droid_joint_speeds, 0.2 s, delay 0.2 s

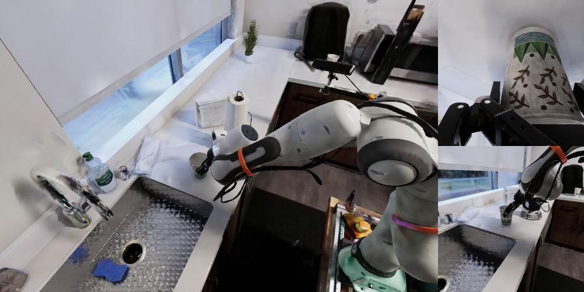R joints 2 23 -2 -120 38 178 -38, 712 -52 76, 59 1 -81, -2 100 0, 80. Camera 375 446 805, 31 -63 -71, -89 -45 0

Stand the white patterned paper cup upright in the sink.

[0.25, -0.20, -0.32, -0.01, -0.29, -0.22, 0.30, 0.08]
